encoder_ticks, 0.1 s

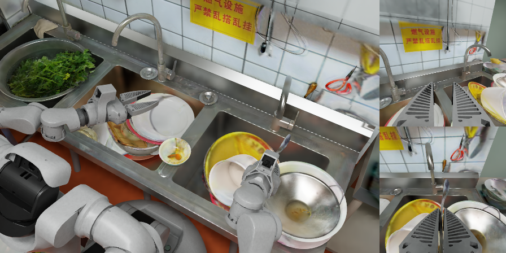R joints -94 -49 55 -140 116 -73 -48, 474 -389 461, 82 2 -57, 2 -100 -1, 9. L joints 86 75 -5 -163 -86 21 46, 476 64 508, 87 -42 -26, -43 -90 0, 45. Camera -174 -462 1418, 53 30 -79, 50 -86 1
982,1491,2672,455,3364,1223,1497,9,3027,2900,1986,198,1071,2289,2575,45

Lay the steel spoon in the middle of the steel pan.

924,1413,2695,568,3304,1219,1588,0,3018,2865,1990,196,1076,2321,2574,46
